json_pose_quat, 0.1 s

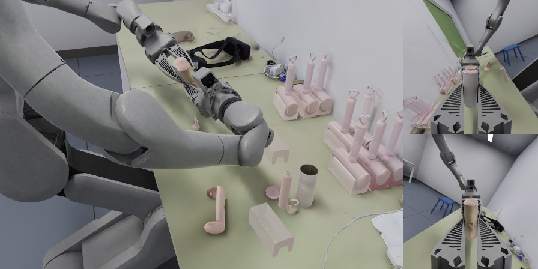R 451 131 161, -10 99 -14, 87 15 47, 35. L 440 171 169, 30 -92 -26, -87 -14 -48, 41. Camera 161 -839 677, 26 78 -57, 95 -31 0
{"right": {"position": [0.451, 0.131, 0.161], "rotation": [0.363, -0.355, -0.667, -0.545], "gripper": 0.035}, "left": {"position": [0.440, 0.171, 0.169], "rotation": [0.221, 0.500, -0.615, 0.568], "gripper": 0.041}}

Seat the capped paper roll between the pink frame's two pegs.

{"right": {"position": [0.451, 0.131, 0.162], "rotation": [0.364, -0.354, -0.667, -0.546], "gripper": 0.019}, "left": {"position": [0.442, 0.167, 0.169], "rotation": [0.221, 0.499, -0.616, 0.568], "gripper": 0.025}}
